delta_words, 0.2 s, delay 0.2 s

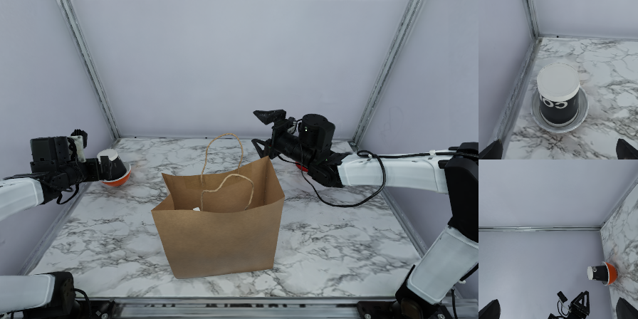R 57 355 569, -70 0 72, 0 100 -1, 93. L -444 478 535, -12 51 85, 99 1 14, 93. Camera 647, 1 64 77, 100 -2 0

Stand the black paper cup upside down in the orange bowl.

done
